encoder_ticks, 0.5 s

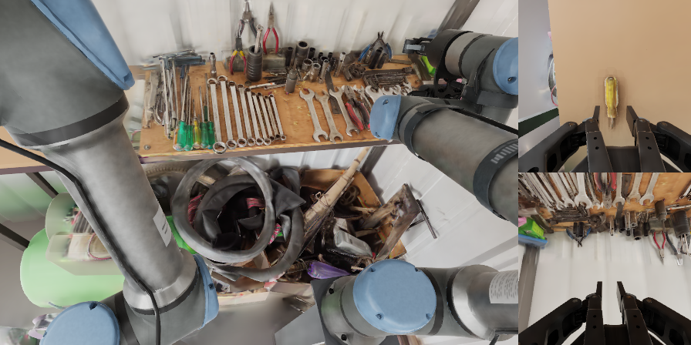R joints -100 -80 -133 4 95 -183, 508 -453 333, 87 -7 -49, 9 100 1, 21. L joints -69 -116 -104 -43 103 -63, 599 399 60, 2 25 -97, 99 -12 -1, 38. Camera -60 34 757, 51 -15 -85, -16 -98 7
907,1133,531,2093,3124,-32,21,1258,732,860,1554,3224,1337,38

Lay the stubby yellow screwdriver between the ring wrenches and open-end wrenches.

894,1128,537,2091,3135,-39,21,1265,723,859,1568,3224,1340,38
